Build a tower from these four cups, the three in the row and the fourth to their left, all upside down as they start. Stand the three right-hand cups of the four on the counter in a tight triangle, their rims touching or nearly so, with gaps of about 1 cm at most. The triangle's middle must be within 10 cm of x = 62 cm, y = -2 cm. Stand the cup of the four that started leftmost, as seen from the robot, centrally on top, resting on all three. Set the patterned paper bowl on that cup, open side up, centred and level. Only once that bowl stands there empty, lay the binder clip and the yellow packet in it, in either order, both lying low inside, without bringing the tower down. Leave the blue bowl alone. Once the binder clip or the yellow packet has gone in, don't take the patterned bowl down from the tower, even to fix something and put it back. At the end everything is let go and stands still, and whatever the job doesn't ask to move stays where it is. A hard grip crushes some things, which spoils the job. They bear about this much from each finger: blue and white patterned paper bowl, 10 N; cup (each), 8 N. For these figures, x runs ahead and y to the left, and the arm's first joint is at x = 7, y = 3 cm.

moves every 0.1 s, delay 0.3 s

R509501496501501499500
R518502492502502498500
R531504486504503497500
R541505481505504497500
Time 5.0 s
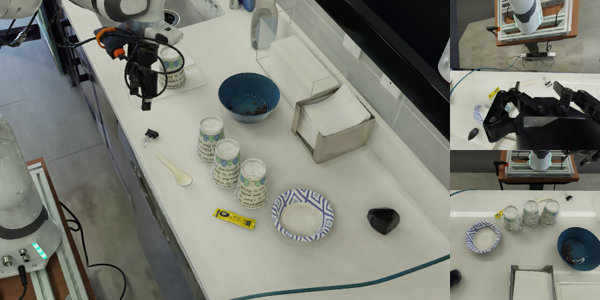C550 R448744492488593464456527585084e372644438

R543505479505504497500
R545505478505504497493
R546505479505503496493
R548504479505503496495
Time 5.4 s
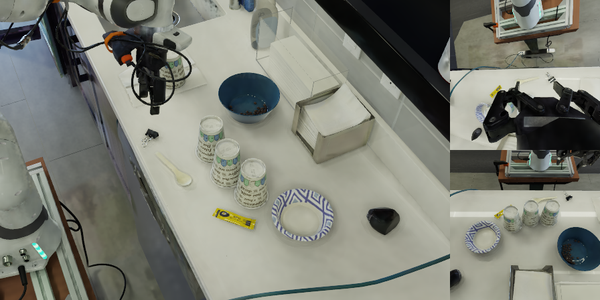C550 R456745488489595469461524589084e373644438

R549503479506503496500
R550503479506503496500
R551502480505503496500
R552502480505504497500
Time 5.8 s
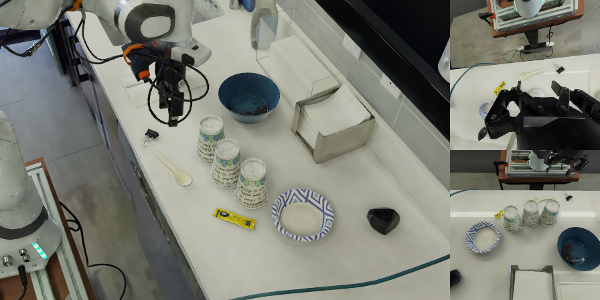C550 R469747481491597476466520592076e377644438

R552502480505504497500
R553502481505504497500
R553503481506504497500
R553503482506504497500
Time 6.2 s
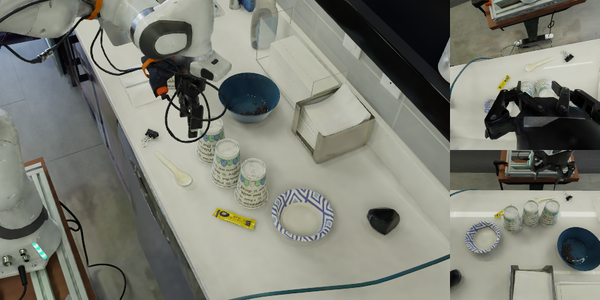C550 R482748475493598482472515595077e382644439

R552503482507504498500
R551503483507504498500
R550503485507504498500
R546503487507503498500
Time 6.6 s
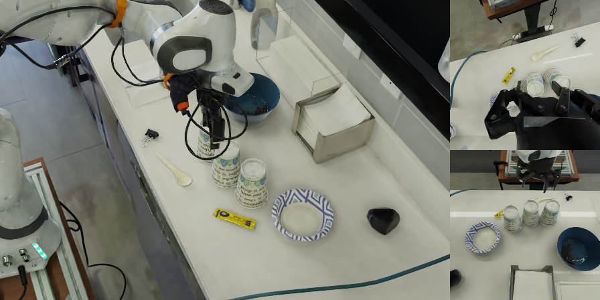C550 R495750468496599488477511597077e390645439

R539502490506502499500
R534501492505502499500
R530500494505502499500
R526499496504501499500
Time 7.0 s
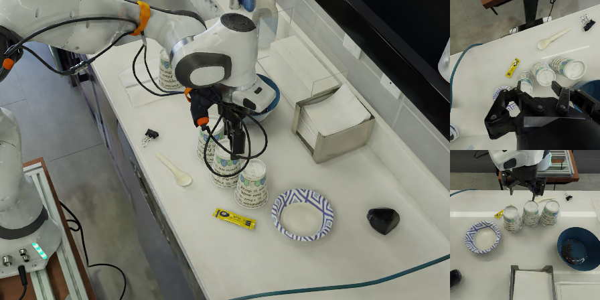C550 R507751463498600493482506598077e397646440

R523499496504501499500
R520499497504501499500
R518498497503500499500
R517498496503500499500
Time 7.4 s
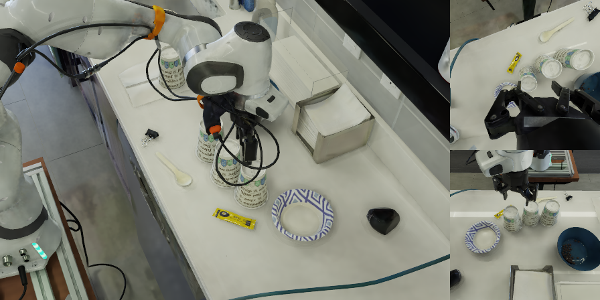C550 R513752461499600496484504599077e401647440

R517498496503500499500
R517499497503500500500
R514499498
R511498499
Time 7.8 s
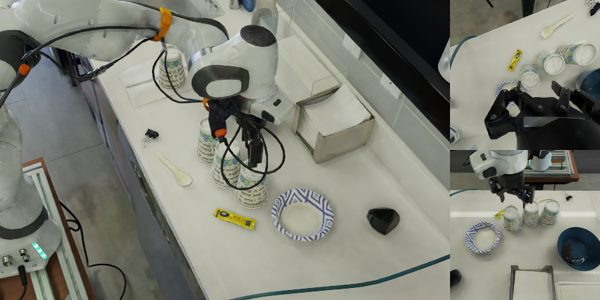C550 R516752460499600498485502599077e404648440

R509498500
R507497500
R507497500
R506497500
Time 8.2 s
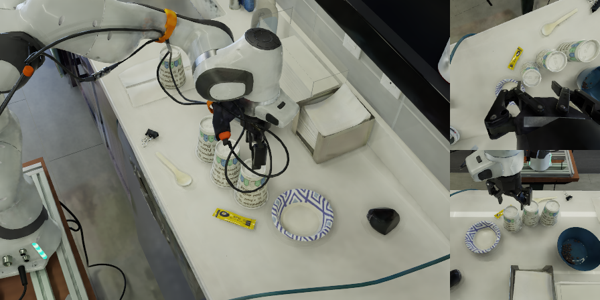C550 R518753459499600498485502599077e405648440

R505498500
R503499499
hold
hold
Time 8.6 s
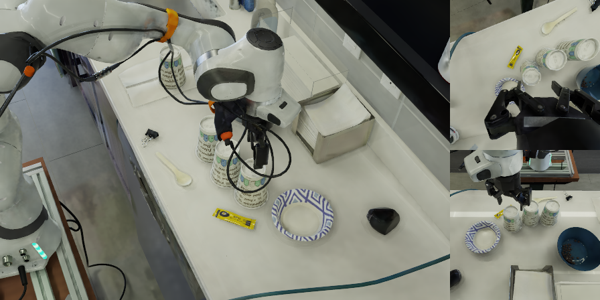C550 R519752459500600500485500599077e406649440

hold
R498499500
hold
hold
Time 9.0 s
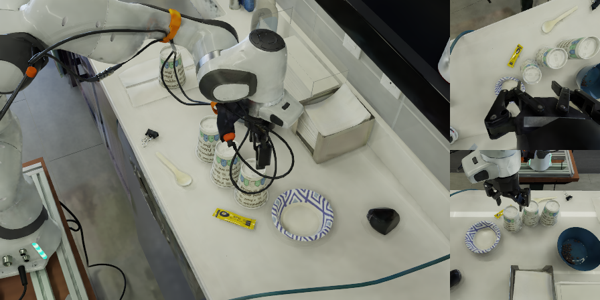C550 R520752459500600500485500599077e406649440

hold
hold
R499507499
R498515497
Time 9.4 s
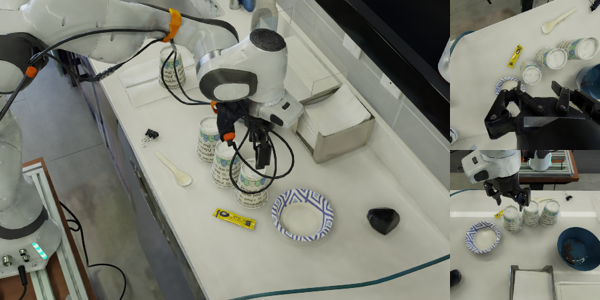C550 R519752459499600500485500599077e407649440

R498523496
R498530494
R499531495
R499529497
R500526498
R500523499501500497500
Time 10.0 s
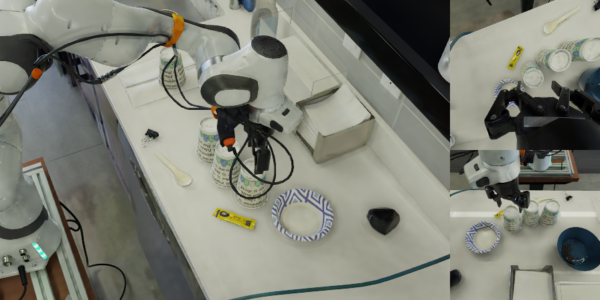C550 R519758458497600499485500599077e409650441

R500516499501500497485
R500511499501500497485
R500506499500500497487
R499504500
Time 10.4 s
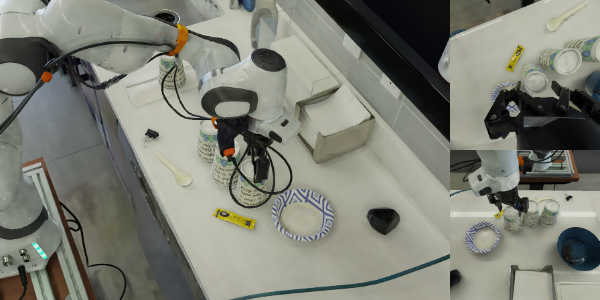C550 R519765458497600500485500599075e411651441

R499507500
R499510500
R498512499
R499513500
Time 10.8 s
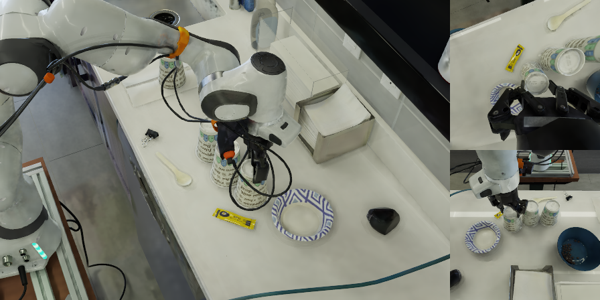C550 R519766458498600500485500599061e412651441

R499514500
R500514500
R499512500
R499511500
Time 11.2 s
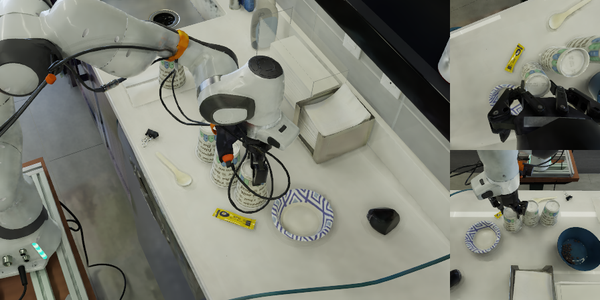C550 R519768458498600500485500599062e412651441

R499511500
R499511500
R499504500
R499496500
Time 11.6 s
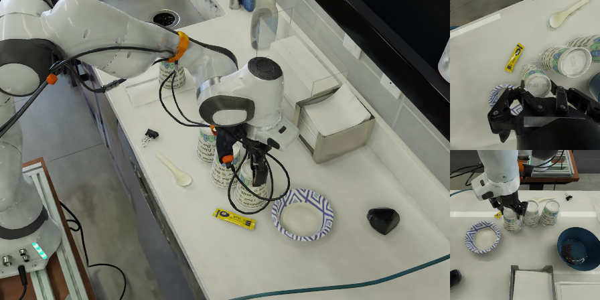C550 R519769458499600500485500599062e412651441

R500488501
R502480503
R504474505
R505470508
R502474507
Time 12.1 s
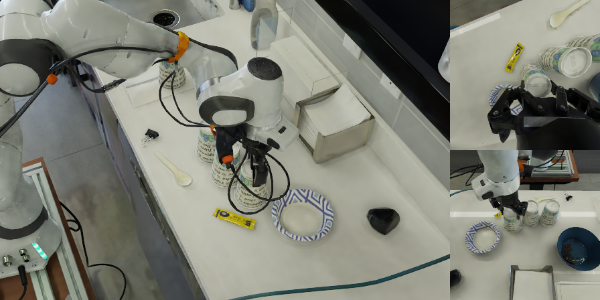C550 R519768458499600500485500599062e412651441

R500481506
R498487504
R497490503
R496491503
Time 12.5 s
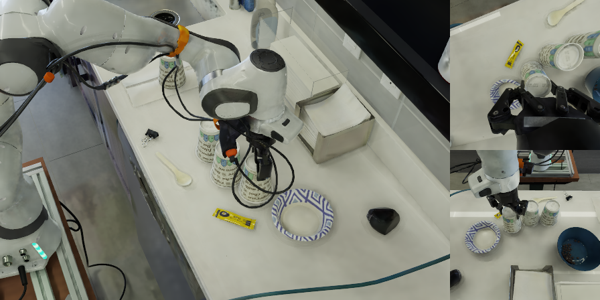C550 R522763459501600500484500599062e411651441

R496491503
R497492502
R498494501
R498496500
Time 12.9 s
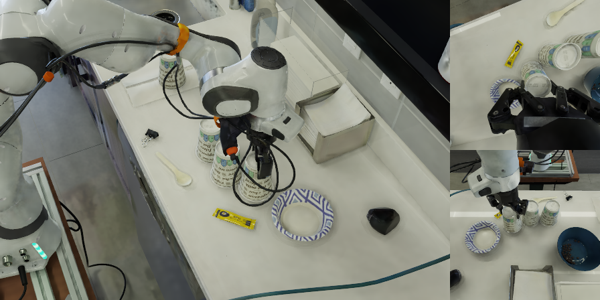C550 R521762459500600500484500599062e411651441

hold
hold
hold
R500502499
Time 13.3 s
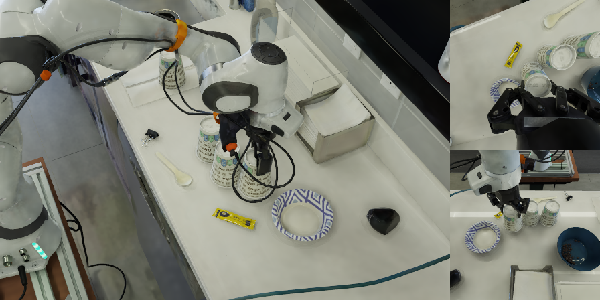C550 R521760460500600500485500599062e410651441

R500502499
R500502499
hold
hold
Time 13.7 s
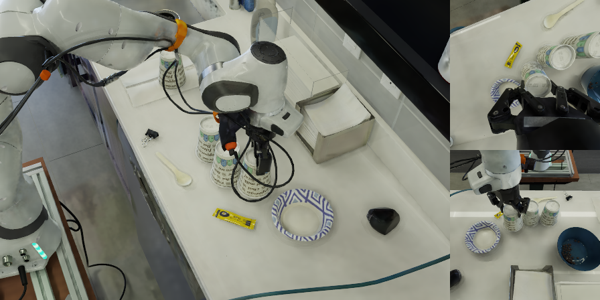C550 R521760460500600500485500599062e410650441

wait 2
R508503503
R517504507
R528506516
R539506525
R536506523
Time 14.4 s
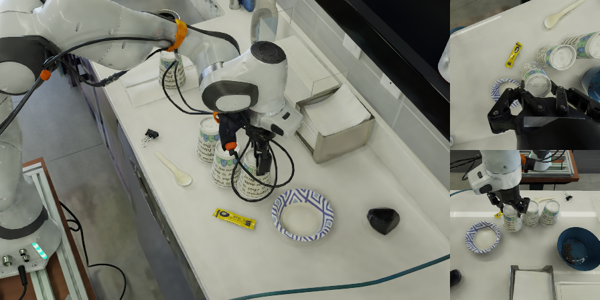C550 R521761460500600500485500599062e412651442

R526505530
R515503537
R508500537
R501497541
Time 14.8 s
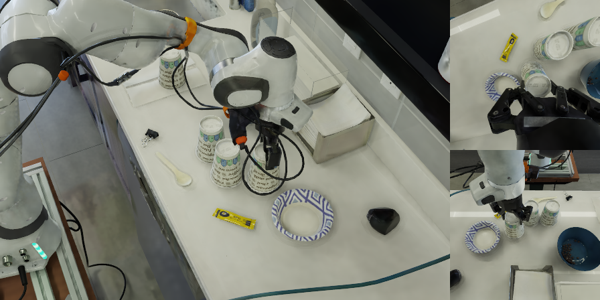C550 R528762467500600500485500599062e416654444

R496496541
R495496536
R487496533
R482496529
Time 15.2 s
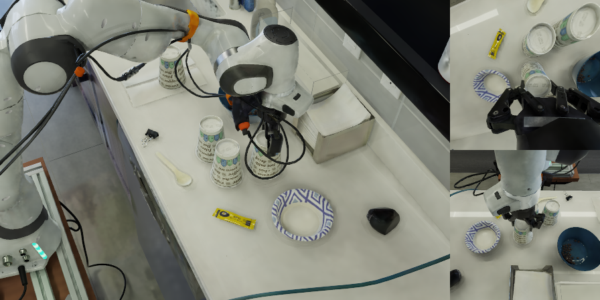C550 R527762479500600500485500599062e418655447

R479495524
R482495515
R481499508
R482503503
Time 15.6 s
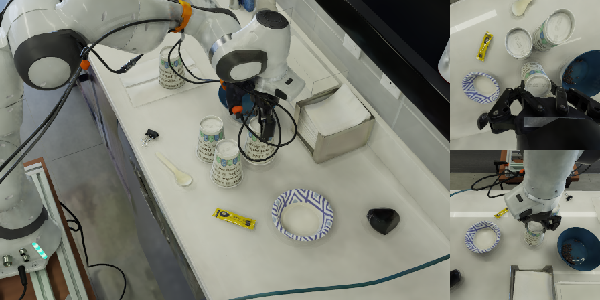C550 R523762490500600500485500599062e417655449

R483505501
R485506501
R490504501
R494504501
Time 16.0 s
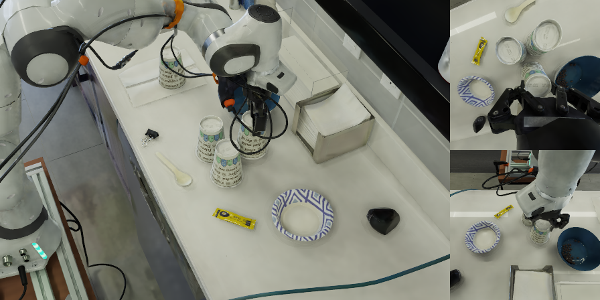C550 R518763493498600499485501599062e416654450

R497504500
R499506500
R500507500
R501506500
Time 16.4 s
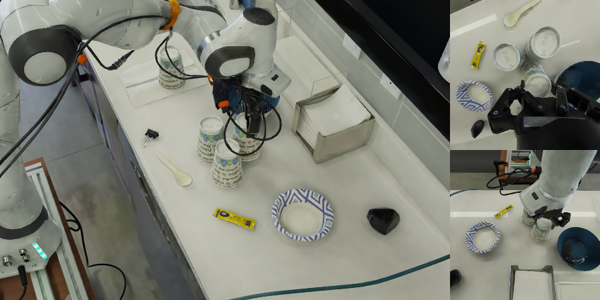C550 R516765493498600499485501599062e415654450

R501504500
R502502501
R503501501
R503501501
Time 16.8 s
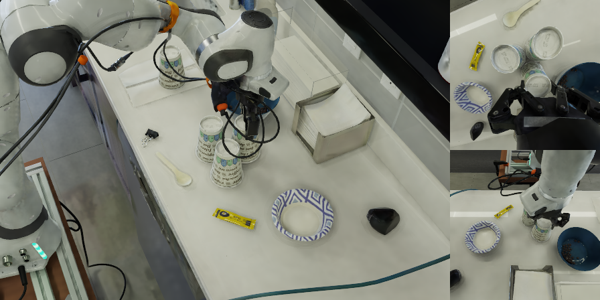C550 R515767493498600499485501599062e415654450

R503501501
hold
hold
hold
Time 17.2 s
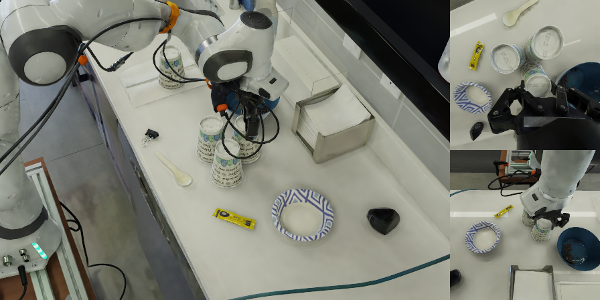C550 R516767493499600499485501599062e415654450

hold
hold
hold
R499499499500500500515
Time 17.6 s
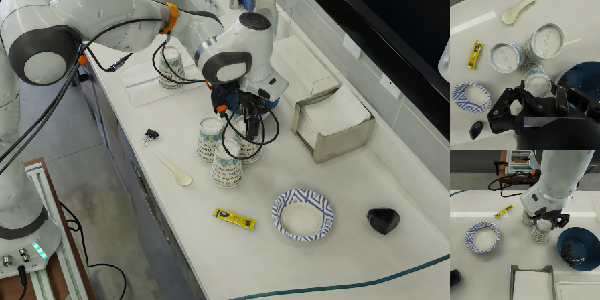C550 R516767493500600500485500599062e415654450

R499499499500500500515
R499499499500500500513
hold
hold
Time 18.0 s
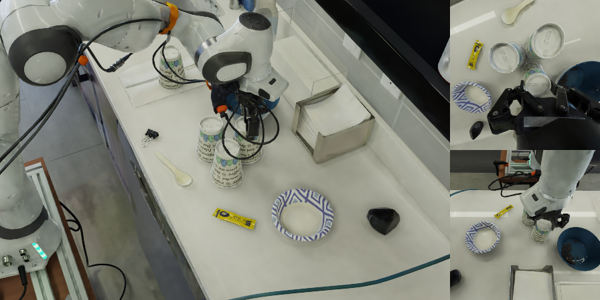C550 R516767493500600500485500599073e415654450

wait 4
R501490500
R501480500
R497465505
R492454509
R483460521
